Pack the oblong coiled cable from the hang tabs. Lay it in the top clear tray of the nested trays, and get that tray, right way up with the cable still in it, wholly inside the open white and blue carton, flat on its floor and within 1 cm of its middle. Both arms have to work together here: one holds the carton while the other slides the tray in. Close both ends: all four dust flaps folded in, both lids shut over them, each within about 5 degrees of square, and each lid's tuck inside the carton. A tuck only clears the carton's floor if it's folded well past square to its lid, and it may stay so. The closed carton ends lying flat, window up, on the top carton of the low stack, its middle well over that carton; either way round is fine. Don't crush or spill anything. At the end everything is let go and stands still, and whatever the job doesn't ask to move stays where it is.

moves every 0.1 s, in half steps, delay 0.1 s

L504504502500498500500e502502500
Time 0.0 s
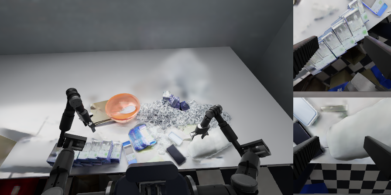C548 R600787387499600500600501505074e653735335 L403733382502600495579495439075e375715351

R506498504 L518516503498494500500e508506500
R506496504 L534530508496486502500e514512503
R504498502 L549544512496478504500e520518503
L563556513496474504500e526524503
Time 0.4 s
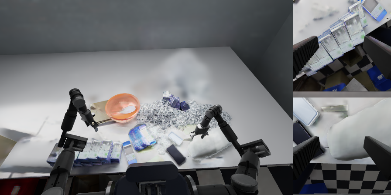C548 R600787387499600500600501505074e653735335 L408738384502600495587496450075e377716351

L575570514496470504500e532528502
L582578512496464504500e534532500
L588586508496462506500e538534500
L594594504498462506500e542536498
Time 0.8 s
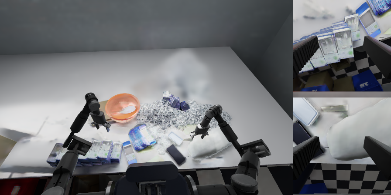C548 R600787387499600500600501505074e653735335 L425753388501600494597498478075e383722351

L598600501500462506500e544538496
L596598495500464506500e544536494
L595596488500466504500e544536492
L593594484502468502500e543536490
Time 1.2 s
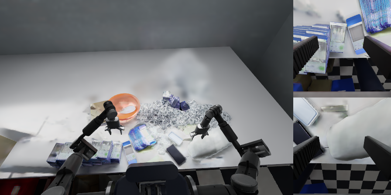C548 R600787387499600500600501505074e653735335 L445773389500600496600501509075e391729350

L585586480502472502500e541532490
L579578478502474502500e539528490
L569566477502478500500e532524492
L557552479502484500500e526520491
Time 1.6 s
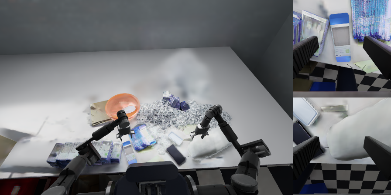C548 R600787387499600500600501505074e653735335 L462788387500600499595500531075e398734349

L541540484502490500500e520516493
L527526487500496500500e512510495
L510512490e506504498
L502504494
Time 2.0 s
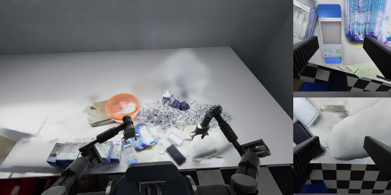C548 R600787387499600500600501505074e652735336 L467794385500600501593500537075e401737348

L502502496
L502502496
L502502496
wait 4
R492502508500502502500e492502506
R465510530500506504500e469508519
R427520557500512508500e436516537
R392528573500516510500e408518550
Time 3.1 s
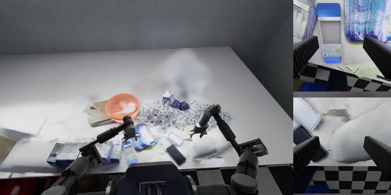C548 R594790394496600500600504499074e645737340 L468794385500600500593500536075e402737348

R366536580500518510500e383516557
R342538577498516508500e359510559
R329540564496514504500e343498557
R326536548496510500500e340486546
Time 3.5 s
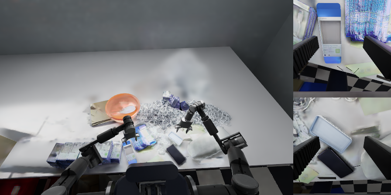C548 R565798411493600500598507484074e620738350 L468794385500600500593500536075e402737348

R330532528496504496500e342478535
R347524513498502494500e355472523
R370518500500500492500e377470510
R402512493500498492500e406474504
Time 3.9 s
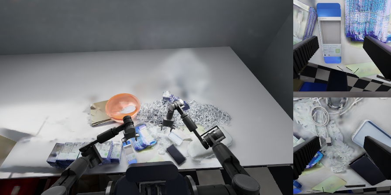C548 R536805415498600500598502480074e593734355 L468794385500600500593500536075e402737348

R440504493e444482501
R474500495e478494499
R492498498
hold
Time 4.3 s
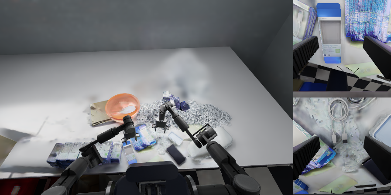C548 R529805414500600500598500482074e583731356 L468794385500600500593500536075e402738347

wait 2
L502506498e502512492
L506524494502502498500e513540475
L509548484502506496500e524574451
L507566472502504494500e536598426
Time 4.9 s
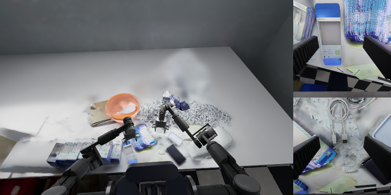C548 R529805414500600500598500482074e583731356 L468799385501600503594499534075e405745341

L500578460e542606408
L491582445496498498500e547598398
L483578437492496502500e545582400
L479564445494494502500e536560416
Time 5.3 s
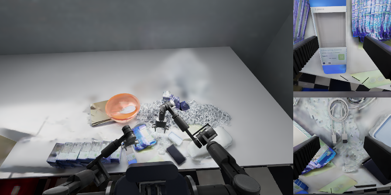C548 R529805414500600500598500482074e583731356 L465814377500600503594499534075e412763325

L488540459494496500500e523536445
L497518478e511514476
L502504494
hold
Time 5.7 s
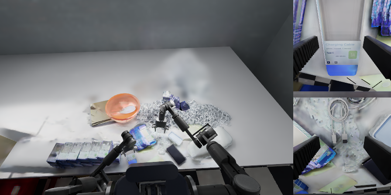C548 R529805414500600500598500482074e583731356 L463819371500600500593500536075e416769316

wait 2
R498516508e494500500
R493548522500496500500e478496499
R493574524500492500500e468492496
R495562512500494500500e476494497
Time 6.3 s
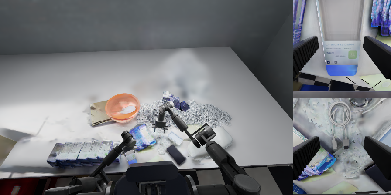C548 R528815418499600500599501485074e581731355 L463819371500600500593500536075e416769316

R498528502e488496499
R500506500
hold
hold
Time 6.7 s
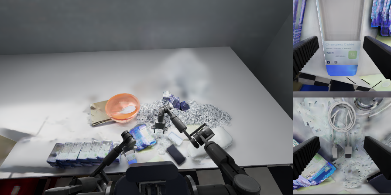C548 R528818419500600500599501485074e578730355 L463819371500600500593500536075e416769316

hold
R500504498500498498476 L500506500
R498508496500498498476 L500510500
R496510496498498500482 L498510500
R498508498 L498510500e473492517
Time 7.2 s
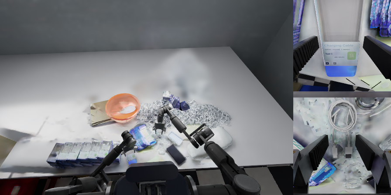C548 R527819418500600500599500487046e578730355 L464820372501600500593499536075e415769316

R500504500 L500510500e467490520
R500502500 L492508504
R498504500 L496506502
R498504500 L498506500
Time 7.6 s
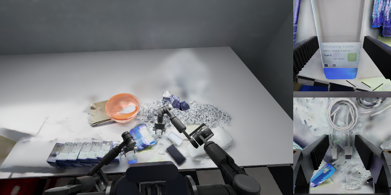C548 R527820418500600500599500487047e577730355 L464822371501600500593499536075e411768318

R498504498 L498506500e485494511
L498506500e483492513
L494504504
R500502500 L498504502
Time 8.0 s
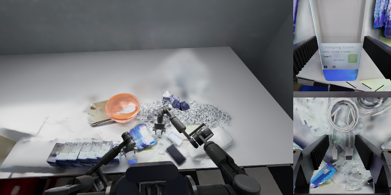C548 R527820418500600500599500487047e577730355 L464823371501600500593499536075e409768319

R500504500 L500504500
R500504500 L498504500
R500504500 L498504500
L498506500
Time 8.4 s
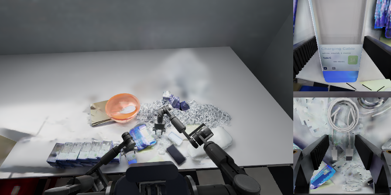C548 R527821418500600500599500487047e577730355 L464824371501600500593499536075e409768319

R500504500 L500506500e492496508
R500504500 L500506500e492494508
R500504500 L496504500
R500504500 L498504500
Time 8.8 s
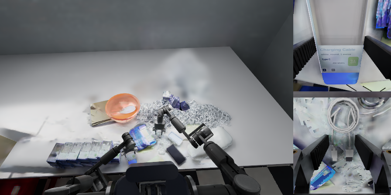C548 R527822418500600500599500487047e577730355 L464825371501600500593499536075e408768319

hold
hold
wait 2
L498502500500500502495
L500500500500500502495
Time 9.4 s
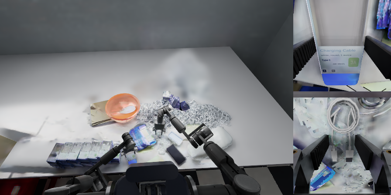C548 R527822418500600500599500487047e577730355 L463826371500600500593500536073e408768319

L500500500500500500493
L500500500500500500493
L500500500500500500495
L500500500500500500493
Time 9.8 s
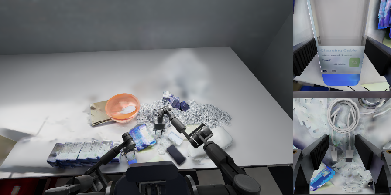C548 R527822418500600500599500487047e577730355 L463826371500600500593500536069e408768319

L500500500500500500507
hold
L500500490500504500500
L501498482500506500500
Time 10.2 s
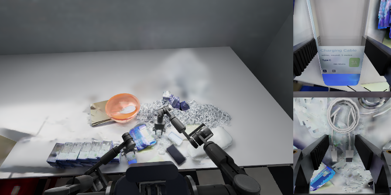C548 R527822418500600500599500487047e577730355 L464825371500600500594500535069e408768319

L501498482500506500500
L501500484500506500500
L501500484500506500500
L501500486
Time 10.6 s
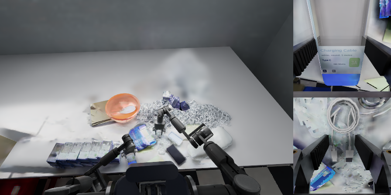C548 R527822418500600500599500487047e577730355 L464825367500600500595500531069e407769318

L503502488500504500500
L503502488
L501500488500504500500
L500500490
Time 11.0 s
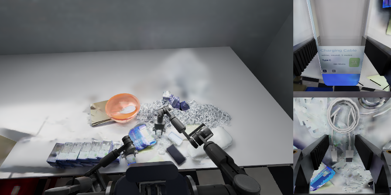C548 R527822418500600500599500487047e577730355 L464825365500600500596500529069e407770317

L500500492500504500500e511508486
L502500492e513508487
L504500490
L502500494500502500500
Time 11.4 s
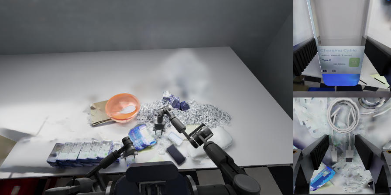C548 R527822418500600500599500487047e577730355 L464825363500600500596500527069e407771315

L502500494
L500500494
L500500494500502500500
L500500496
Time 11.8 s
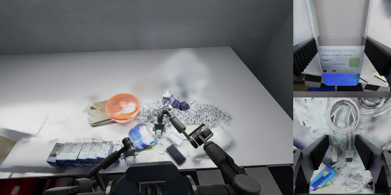C548 R527822418500600500599500487047e577730355 L464825362500600500597500526069e407771314

L500500496500502500500
L502500494e509506488
L502500494500502500500e511508486
L504500494
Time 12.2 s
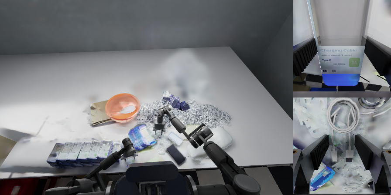C548 R527822418500600500599500487047e577730355 L464825361499600500597501524069e408772313

L502500494500502498500
L500500494
L500500496500502500500
L500500496
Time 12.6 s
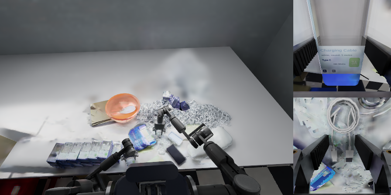C548 R527822418500600500599500487047e577730355 L465825360500600501597500523069e408772312

L500500498
hold
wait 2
L500500500500500500514
L500500500500500500507
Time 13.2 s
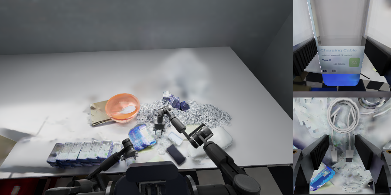C548 R527822418500600500599500487047e577730355 L465825360500600501597500523069e408772312

L500500500500500500506
hold
hold
hold
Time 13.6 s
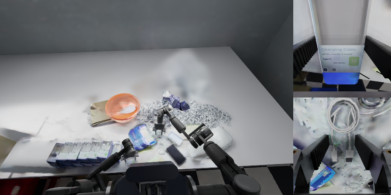C548 R527822418500600500599500487047e577730355 L465825360500600501597500523074e408772313

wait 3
L499500512
L499500524
L499498528
L499496526
L499496516
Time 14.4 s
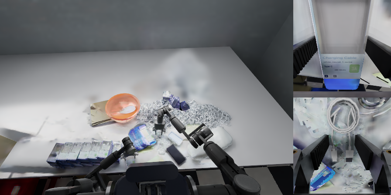C548 R527822418500600500599500487047e577730355 L464825365499600500597500523074e408771314

L497498514
L497500518
L497500518
L495500516
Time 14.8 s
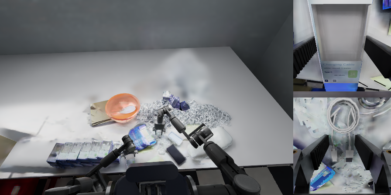C548 R527822418500600500599500487047e577730355 L463825368499600500597500523074e408770317

L497498516
L497498514
L497498512
L498500510
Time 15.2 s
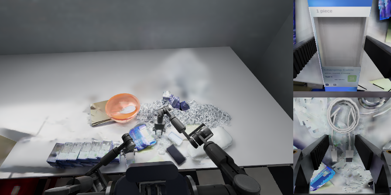C548 R527822418500600500599500487047e577730355 L462825370499600500597500523074e408768318

L498500510
L498500508
L500500508e489492512
L500500508e487492511
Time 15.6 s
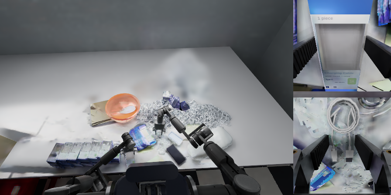C548 R527822418500600500599500487047e577730355 L463825372500600500597500523074e408768319

L494498510
L496498506
L498500506
L500500506
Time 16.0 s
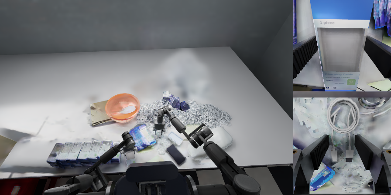C548 R527822418500600500599500487047e577730355 L463825373500600500597500523074e407767321

L500500504
L500500504
L498500506
L498500506
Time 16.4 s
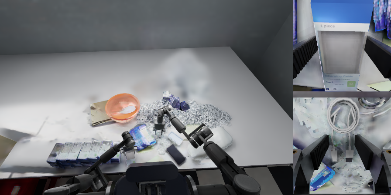C548 R527822418500600500599500487047e577730355 L462825374500600500597500523074e407766321

L500500506
L500500506
L498500504
L498498504
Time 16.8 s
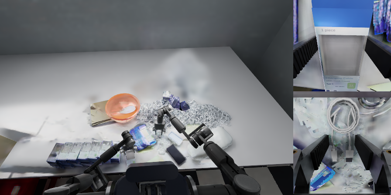C548 R527822418500600500599500487047e577730355 L462825375500600500597500523074e407766322

Le492496506
Le492496506
hold
hold
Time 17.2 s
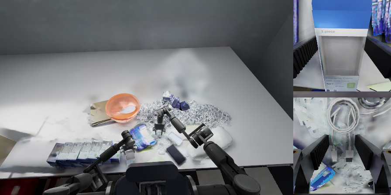C548 R527822418500600500599500487047e577730355 L462825376500600500597500522074e406765323

hold
R500500500500502500495 L500502500500500498495
R500500500500502502495 L500500500500500498495
R500500500500500500495 L500500500500500500491
R502500500500500500491 L502500500500500500491
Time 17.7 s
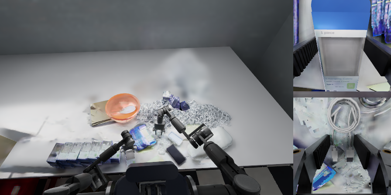C548 R527822418500600500599500486042e577730355 L462825376501600501597499523069e406765323

R498500500500500500491 L500500500500500500495
R500500500500500500491 L500500500500500500495
R500500500500500500491 L500502500500500500495
R500500500502500500495 L500500500500500500505
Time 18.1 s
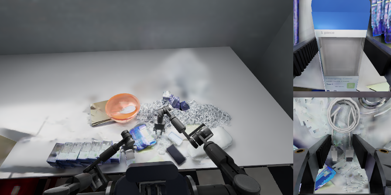C548 R527822418500600500599500486039e577730355 L462825376501600501597499523069e406765323

R500500498500500500495
R502502500500500500495
R500500500500500500505
hold
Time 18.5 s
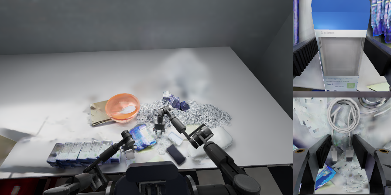C548 R527822418500600500599500486039e577730355 L462825376500600500597499523069e406765323

hold
R502488502
R504476504
R504472506
R504482504
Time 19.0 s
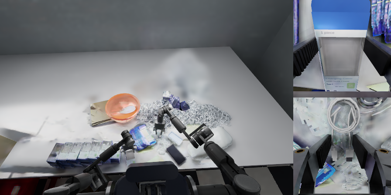C548 R527819418500600499599500487039e578730355 L462825376500600500597499523069e406765323

R502482502
R500474502
R500470502
R500470502
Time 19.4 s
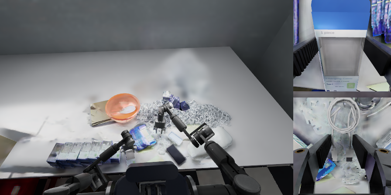C548 R527814418500600499599500487039e579729356 L462825376500600500597499523069e406765323

R502472502
R502474504
R500484504
R500494502
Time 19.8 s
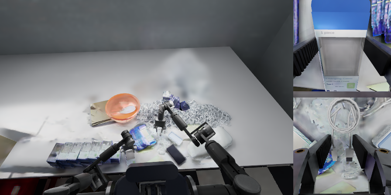C548 R528809419500600500599500487039e580728357 L462825376500600500597499523069e406765323

hold
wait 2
R506500502502498500500e508504500
R520500503502488500500e524510499
R540500506502476500500e544516500
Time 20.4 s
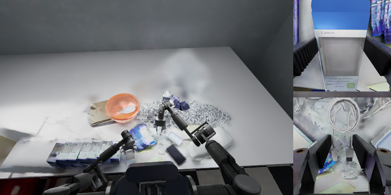C548 R529808419500600501600500491039e583729357 L462825376500600500597499523069e406765323

R558502505504464502500e564522499
R572504497504454500500e582528496
R585508488504448498500e593528490
R587510476502444498500e599526487
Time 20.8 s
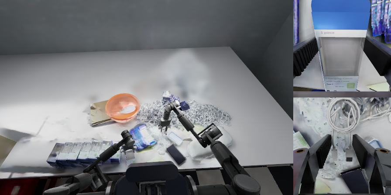C548 R541808418498600503597501526039e597733356 L462825376500600500597499523069e406765323

R590512464500444496500e599522481
R588512454500444496500e597518477
R578512452498448496500e587514476
R566512451496456496500e571510477
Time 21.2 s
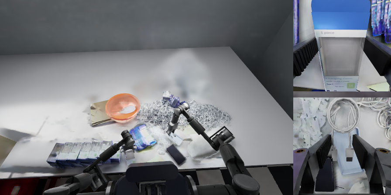C548 R558810409499600502577500564039e615737352 L462825376500600500597499523069e406765323

R550510458498466498500e557506481
R531506475498480498500e535502488
R517504489498492498500e514500495
hold
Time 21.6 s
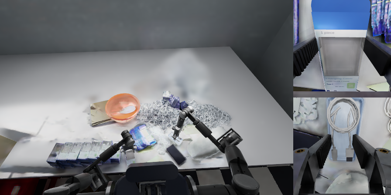C548 R564812403500600500565500576039e623738349 L462825376500600500597499523069e406765323

hold
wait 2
R502500502
R504500502500502500500
R504502502
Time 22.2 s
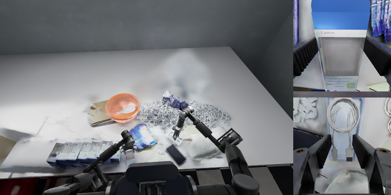C548 R565812403500600500565500576039e624738349 L462825376500600500597499523069e406765323

R504502502
R504502502500502500500
R504502502
R502504500
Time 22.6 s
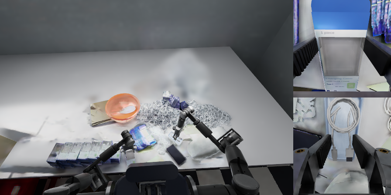C548 R565812403500600500565500576039e624738349 L462825376500600500597499523069e406765323

R500504500
R498504498
R496504498
R496504498
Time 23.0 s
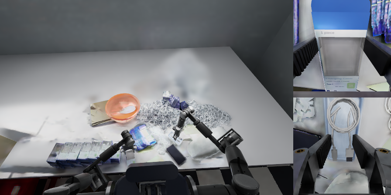C548 R565813403500600500566500575039e624738349 L462825376500600500597499523069e406765323

R498504498
hold
hold
hold
